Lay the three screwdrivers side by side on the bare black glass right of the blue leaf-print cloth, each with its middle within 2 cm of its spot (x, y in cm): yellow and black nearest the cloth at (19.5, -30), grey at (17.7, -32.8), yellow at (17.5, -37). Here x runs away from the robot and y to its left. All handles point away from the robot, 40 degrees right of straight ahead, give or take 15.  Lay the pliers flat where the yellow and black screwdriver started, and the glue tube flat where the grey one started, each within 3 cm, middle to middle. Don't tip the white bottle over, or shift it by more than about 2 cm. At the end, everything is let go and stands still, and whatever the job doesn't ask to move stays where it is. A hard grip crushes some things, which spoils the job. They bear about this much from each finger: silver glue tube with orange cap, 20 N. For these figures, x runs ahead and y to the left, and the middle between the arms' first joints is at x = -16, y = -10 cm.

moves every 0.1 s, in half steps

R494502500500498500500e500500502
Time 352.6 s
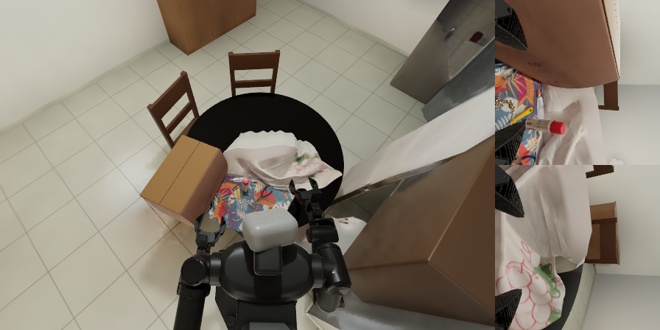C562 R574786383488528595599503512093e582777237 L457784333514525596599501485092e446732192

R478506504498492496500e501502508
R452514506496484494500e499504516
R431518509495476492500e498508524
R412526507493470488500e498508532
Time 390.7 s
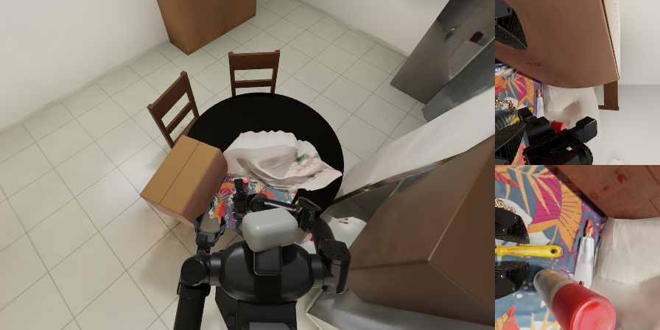C562 R488833374492585552599500514020e572758313 L457784333514525596599501485092e446732192

R498500500500500500482
R498500498500500500492
R498500500500500500492
R498500500500500500492
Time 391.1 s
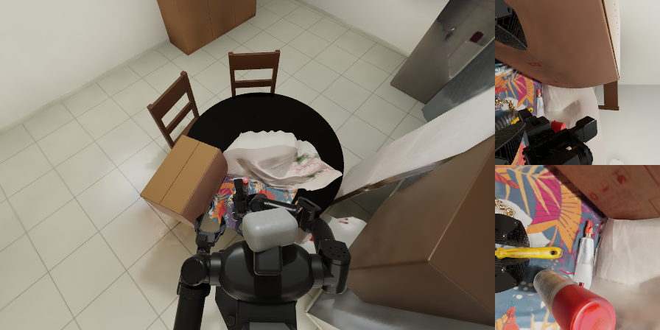C562 R488833374492585552599500514015e572757314 L457784333514525596599501485092e446732192

R498474500
R500448500
R498410504
R498392506e521458535
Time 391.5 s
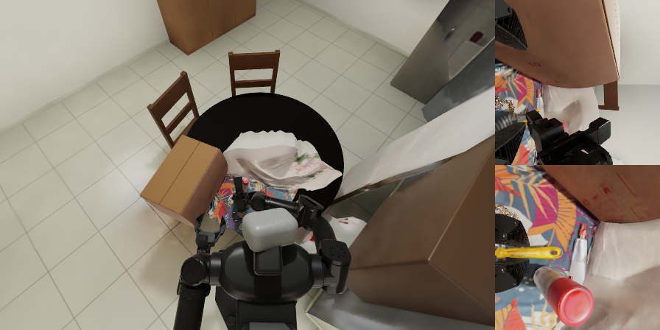C562 R488822373493586551599500514015e574755316 L457784333514525596599501485092e446732192

R497386508e517450541
R499392510
R498436506
R498474506
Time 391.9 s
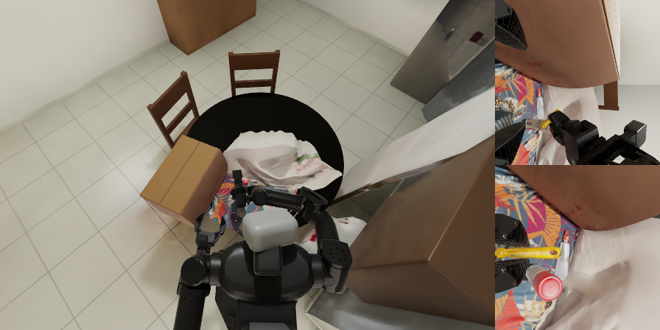C562 R487806374492585552599500514015e576748321 L457784333514525596599501485092e446732192

hold
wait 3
R498498498500498502490e504496504
R493496488500498504490e511484509
R490496477498496506490e519470517
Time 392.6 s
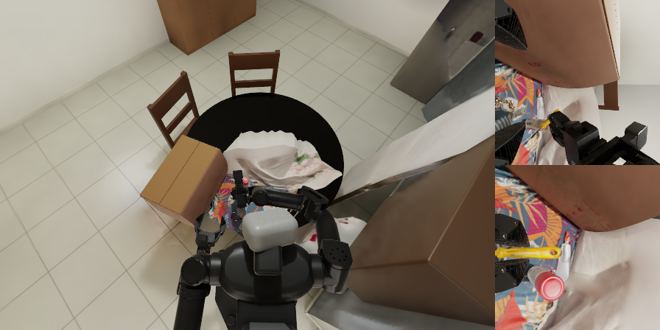C562 R487805372490585551599503514015e578746322 L457784333514525596599501485092e446732192

R495500462497494508490e528458522
R511506457497496508490e536446525
R530518452494500504490e538438525
R551528454490504501490e540434523
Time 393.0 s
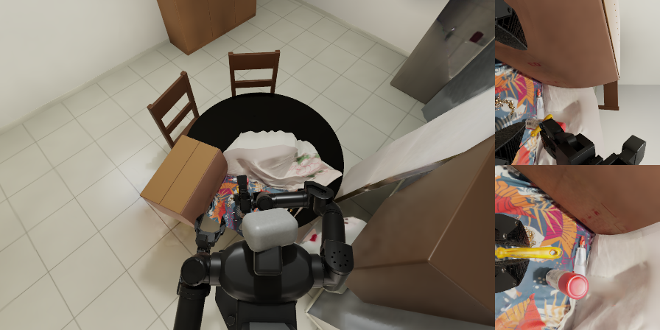C562 R490808363485587547599510514015e584736327 L457784333514525596599501485092e446732192

R571532458490508499490e540434519
R584532469492512497490e539436513
R584528475492514495490e535444509
R573520484494514494490e526456504
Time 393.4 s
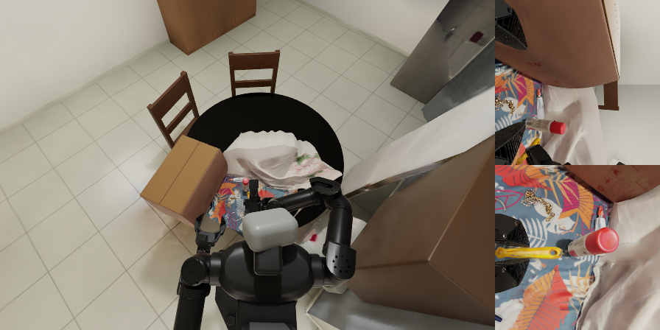C562 R505813357491590542600509504015e591725329 L457784333514525596599501485092e446732192

R548512492498508496490e516472503
R520506496e508488501
R504502500
hold
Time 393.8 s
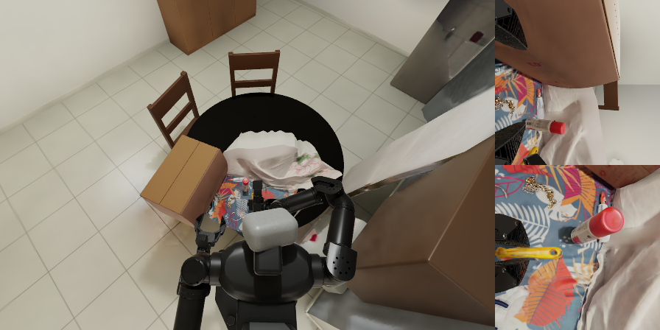C562 R509815356493591541600507501015e593722330 L457784333514525596599501485092e446732192

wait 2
R506502500500502502490e504498500
R522508498498506502490e510492499
R548518492496512500490e518484499
R574526492496520498490e524478496
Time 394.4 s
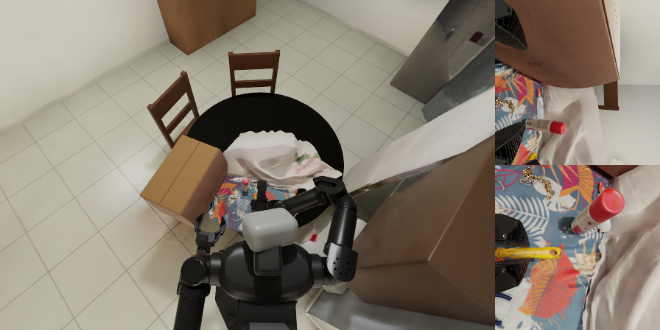C562 R516817356494591541599509494015e596719329 L457784333514525596599501485092e446732192

R600530490496526496490e530472494
R623530488498532496490e535466491
R644526489500536494490e539462489
R659520486501538492490e541462487
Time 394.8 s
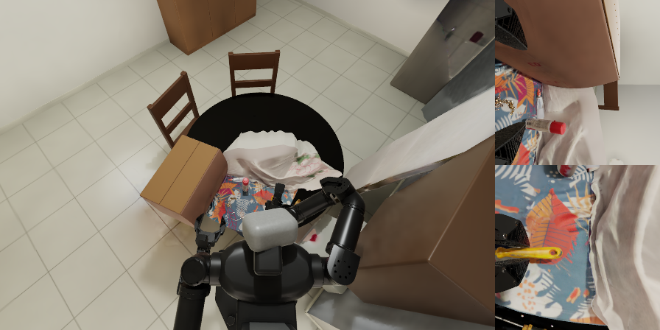C562 R541822354506591540595507470015e603713327 L457784333514525596599501485092e446732192

R669510487505540490490e543462483
R673500481505540488490e541462481
R667492477507538487490e539464481
R651484478509536487490e535470481
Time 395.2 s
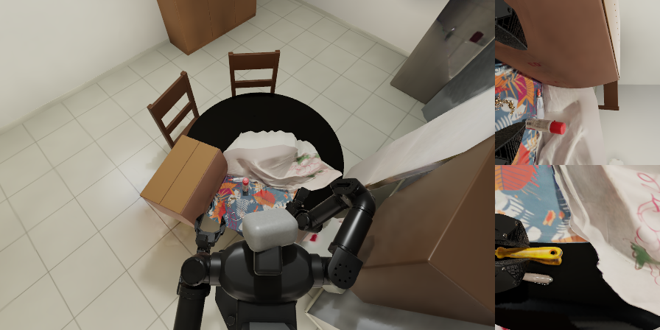C562 R574821351525588541583503444015e611706324 L457784333514525596599501485092e446732192

R628482474507530489490e529476482
R597482479505522492490e523480486
R559488485504512494490e513486491
R524496494e504494498
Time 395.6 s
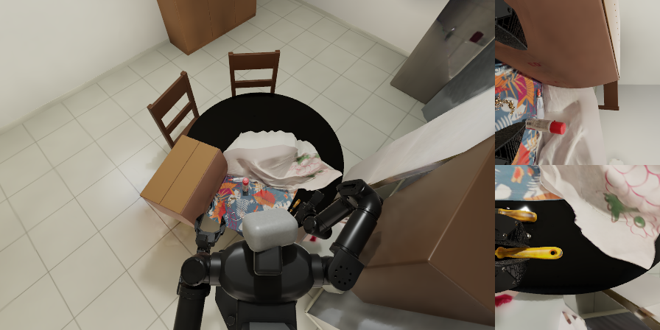C562 R591819348534585540575501434015e615703321 L457784333514525596599501485092e446732192

R506500498
hold
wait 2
R498524498
R498544498
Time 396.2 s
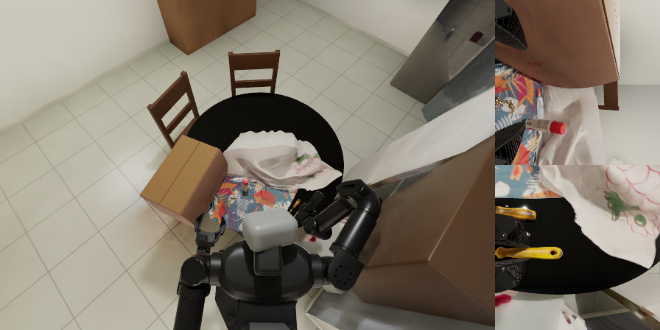C562 R592821348535585540575501434015e614704322 L457784333514525596599501485092e446732192

R500546498
R500536500
R498530500
R498528498
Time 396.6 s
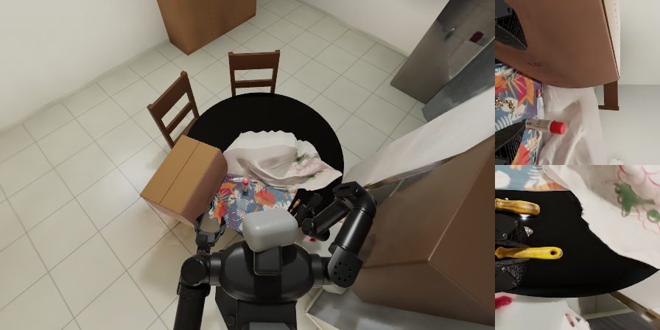C562 R592828348535585540575501433015e613711322 L457784333514525596599501485092e446732192

R498522500
R498514500
R496512500e509518491
R496514500e509520491
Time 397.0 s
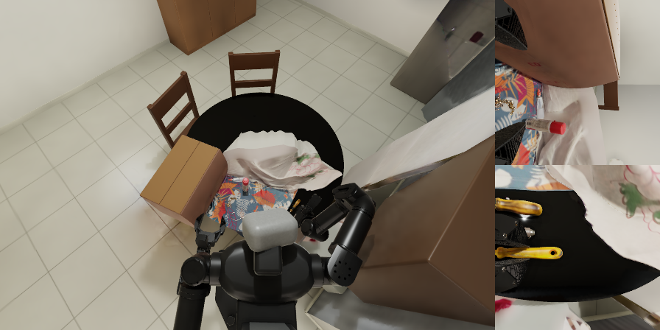C562 R591831348534585540575501434015e613714322 L457784333514525596599501485092e446732192

R504518498
R502518498
R500512500
R498506500500500500514
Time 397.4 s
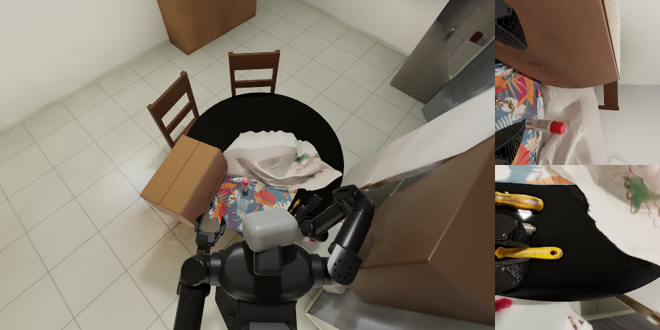C562 R592833347535585540575501433015e614716321 L457784333514525596599501485092e446732192

R498502502500500500510
R498500500500500500508
hold
hold
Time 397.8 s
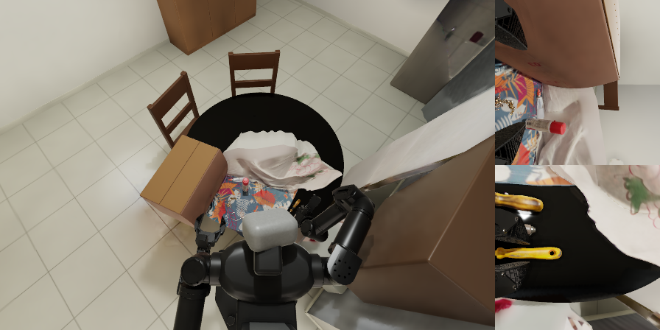C562 R592833348535585540575501434023e614716321 L457784333514525596599501485092e446732192

hold
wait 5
R500478500500500500536
R500454500500500500536
R500422506500500500528
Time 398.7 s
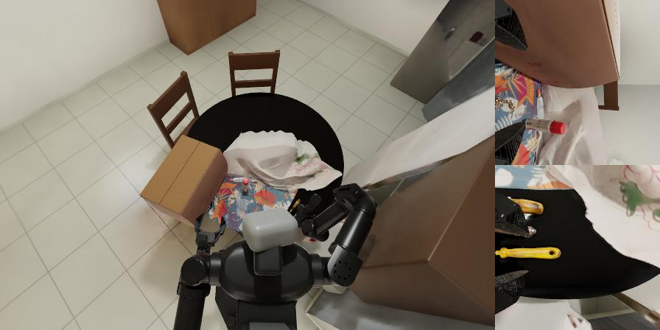C562 R591828347535585539575500434053e614711321 L457784333514525596599501485092e446732192

R502404506500500500511
R502400506
R502404504
R502442504e522456478
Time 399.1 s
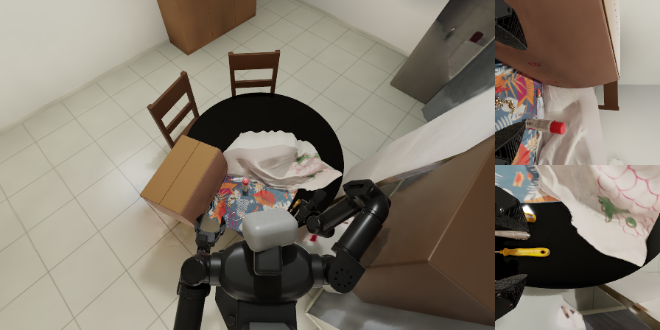C562 R591810347535585539575500434059e618697318 L457784333514525596599501485092e446732192

R502478506e515488487
R504500500
hold
hold
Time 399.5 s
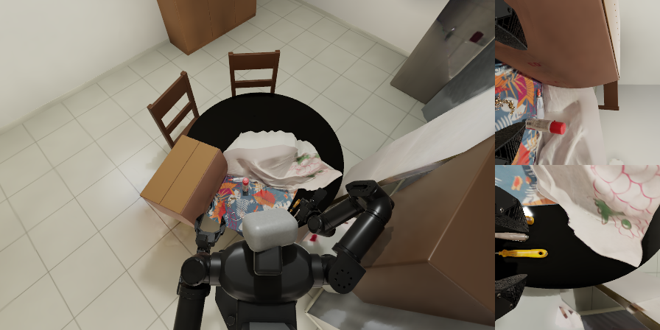C562 R591808348535585539575500434059e620695317 L457784333514525596599501485092e445733193

L507510517494506504460
L515518533489512511460
L520516555489520517460e404554552
L523520564487522519460e387566573
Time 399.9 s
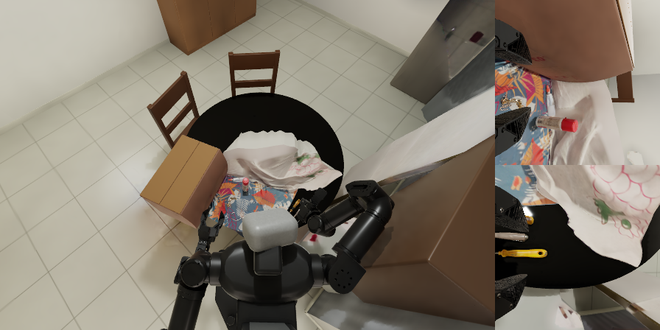C562 R591808348535585539575500434059e620695317 L459790340520536591597507476053e436740199

L522510550491518515474
L522506550491518513484
L522522556485520515494
L518508553493516513500
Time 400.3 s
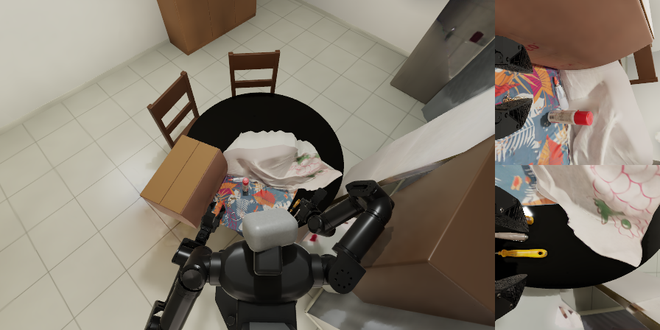C562 R591808348535585539575500434059e620695317 L463795349527547584592514463033e423752214

L520504555493518513500
L526522556485522517500
L518510553491516515500
L522508554491516513500
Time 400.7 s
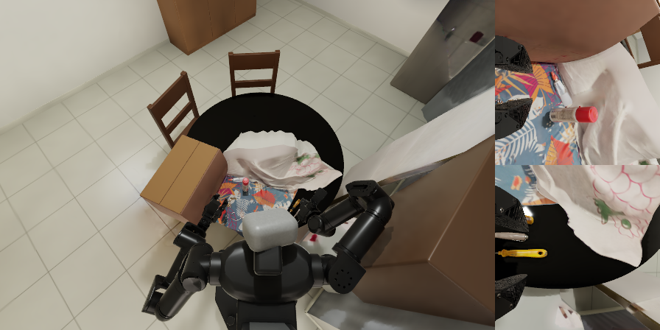C562 R591808348535585539575500434059e620695317 L467799358531558576585519451033e416762234

L527520558485522515500
L518506555491518513500e471514617
L513502543491516519500
L515510537488520525500
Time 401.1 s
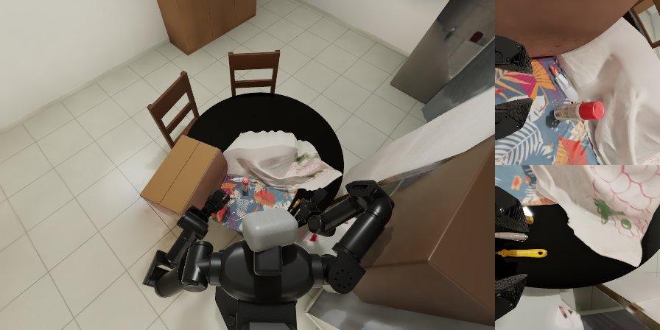C562 R591808348535585539575500434059e620695317 L471803367532568565576523439033e411764258

L517502545488524529500
L515504543488522531500
L517502543488522531500
L517504541488524529500
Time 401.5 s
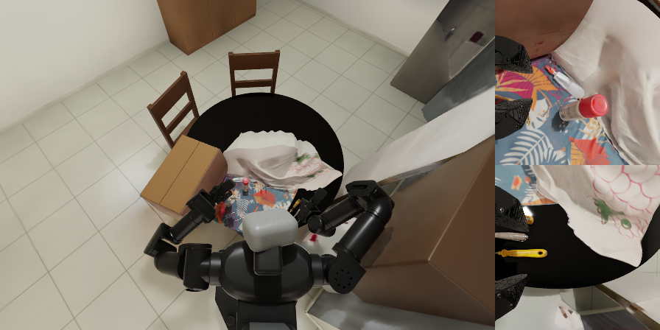C562 R591808348535585539575500434059e620695317 L474804375527580554559530425033e409758285

L513502543488524529500
L509504541486522531500
L509502543487522533500
L512500545488522533500
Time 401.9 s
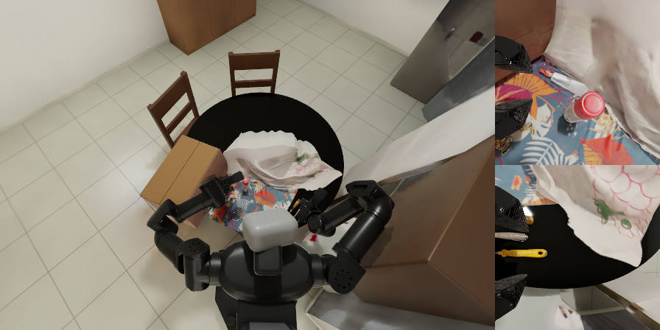C562 R591808348535585539575500434059e620695317 L477806382517590541540532414033e412745307

L511500543488522531500
L509502541488522531500e545406591
L507506542488522533500e552408580
L503504542488522533500
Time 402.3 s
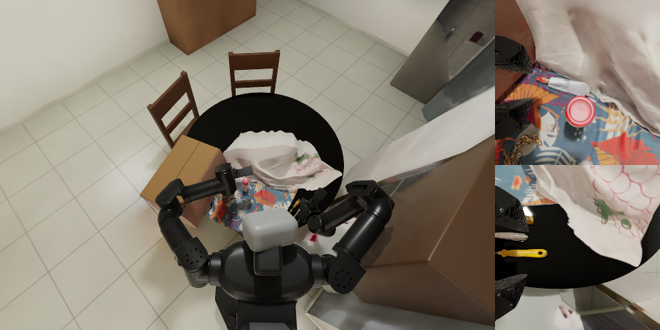C562 R591808348535585539575500434059e620695317 L480807389503595530519529406033e421729324

L505516536488522531500
L500522532492518527500
L498518520495510518500
L499516512499504508500
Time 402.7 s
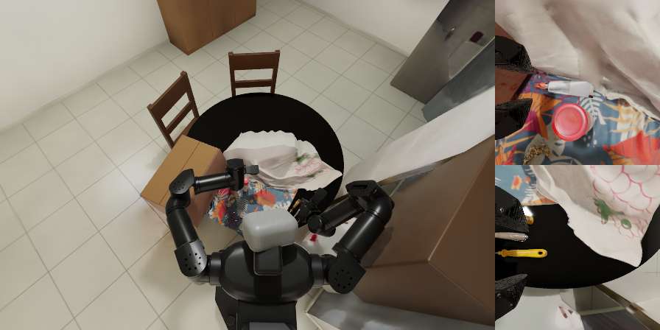C562 R591808348535585539575500434059e620695317 L481811394492596525505526403033e432721332

L501518508
L500520506
L500520502
L502518502
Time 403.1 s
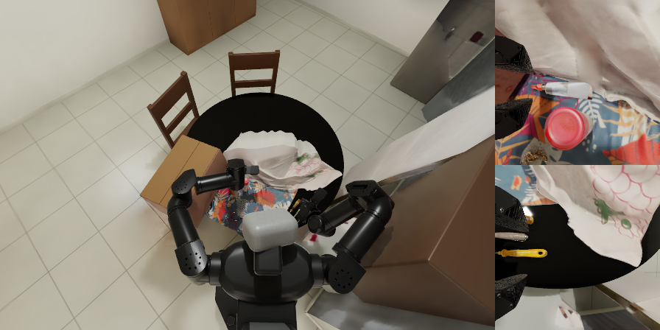C562 R591808348535585539575500434059e620695317 L481814395491596525505526403033e433723332

L502518502
L502516504e508498503
L500512502e506494504
L498504504
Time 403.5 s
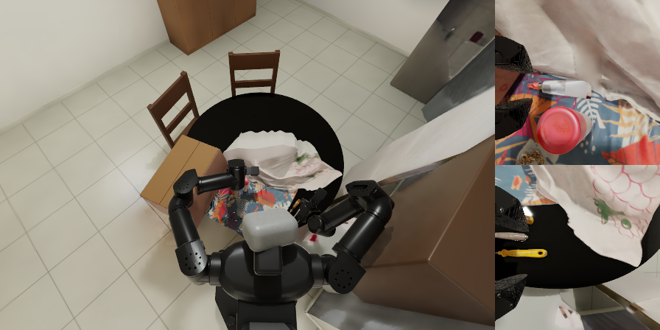C562 R591808348535585539575500434059e620695317 L481817395491596525505526403033e434723332

hold
hold
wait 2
L498518504500504500500
L496538506500508500500
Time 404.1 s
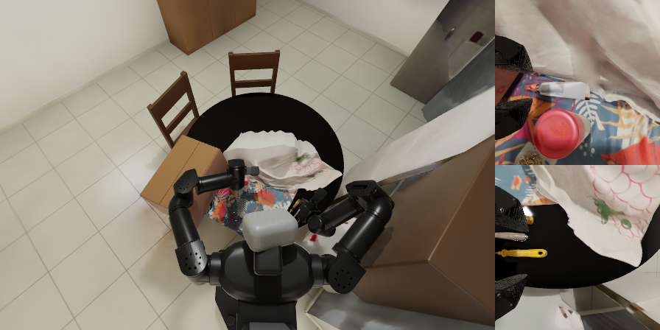C562 R591808348535585539575500434059e620695317 L481818396492596526503526403033e434723332

L492552507498508500500
L492556507498508500500
L492546507
L492540503
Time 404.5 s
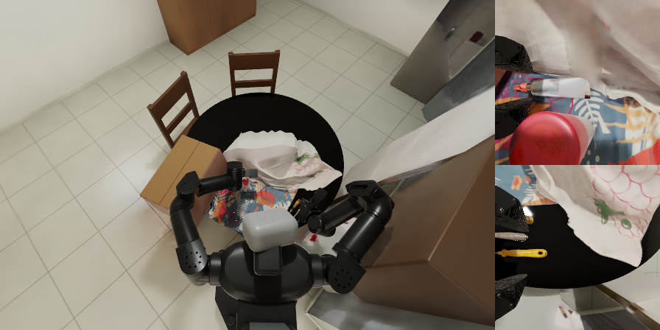C562 R591808348535585539575500434059e620695317 L480828398494596525499525403033e435727331

L496532504
L496530506
L498520502500500502495
L498510498500500502495
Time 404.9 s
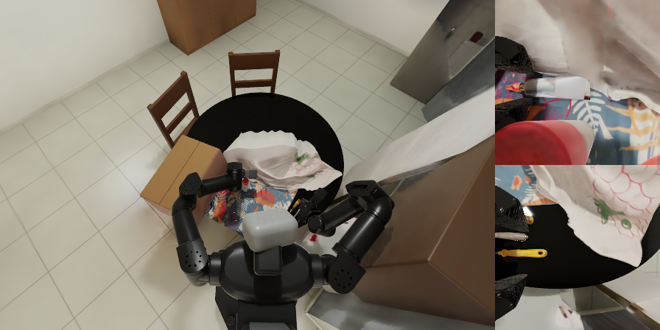C562 R591808348535585539575500434059e620695317 L480832399493596525498525403031e437729331

L500502498500500500493
L498502500500500500493
L498502500500500500493
L498502500500500500493
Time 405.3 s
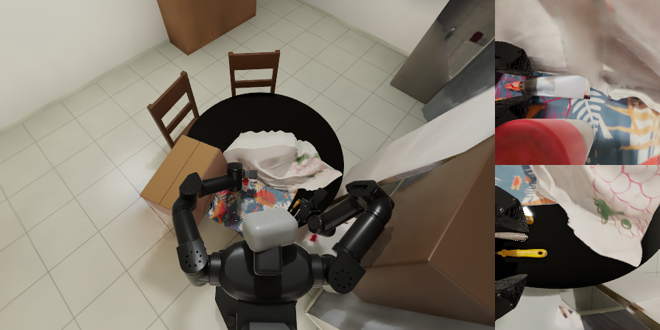C562 R591808348535585539575500434059e620695317 L480832399493596526498525403024e437730331

L500500500500500500493
L500500500500500500493
L500500500500500500493
L500500500500500500495
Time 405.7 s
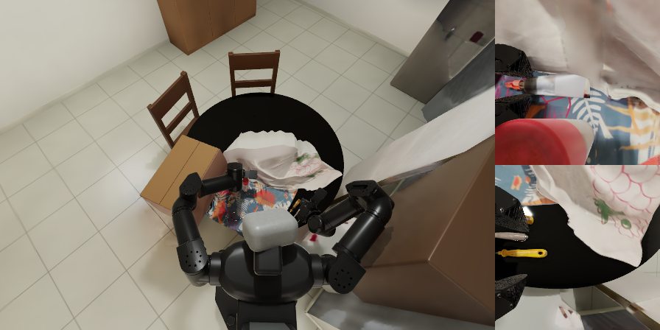C562 R591808348535585539575500434059e620695317 L480832399493596526498525403021e437729331

L500500500500500500495
L500470498500500500506
L502440498
L514402501
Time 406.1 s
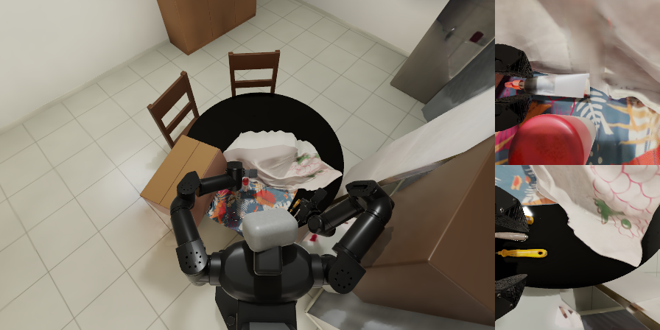C562 R591808348535585539575500434059e620695317 L480825398493597525499525403021e435725332

L524384498
L530374496
L528374496
L526378496
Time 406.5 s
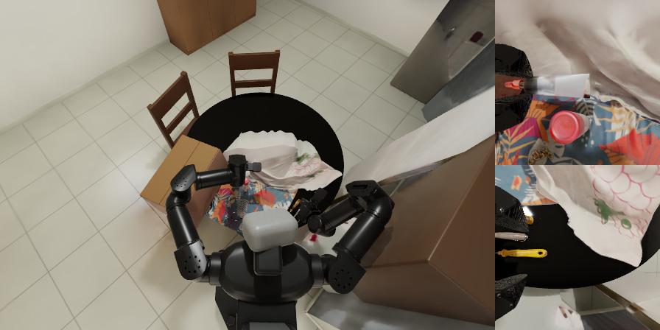C562 R591808348535585539575500434059e620695317 L484805396493597525499524403021e434715333

L524382496
L514428499
L508472503
hold
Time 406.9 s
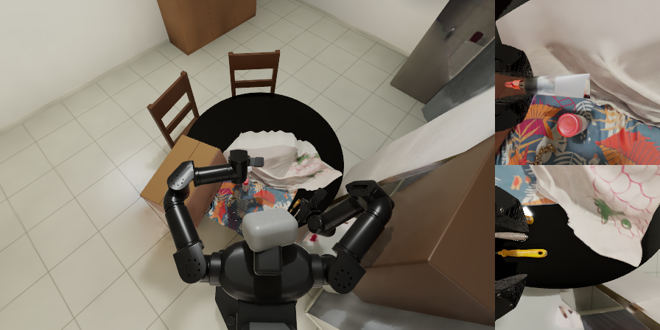C562 R591808348535585539575500434059e620695317 L487790396493596526498526403021e434706334

hold
hold
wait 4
L512502473500506500500
L526504448500512500500
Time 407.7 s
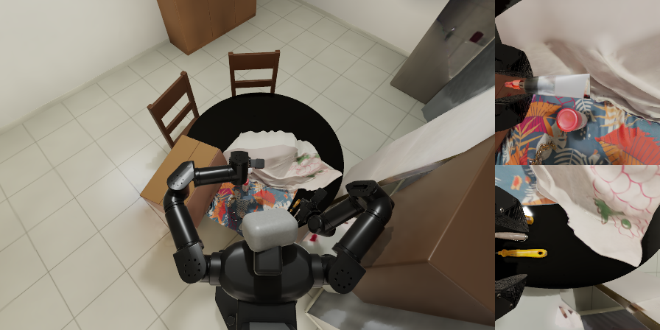C562 R591808348535585539575500434059e620695317 L488790393493596526496526403020e434706334

L535506433500516500500
L535508431500516500500
L535508431498516498500
L525506454498510498500
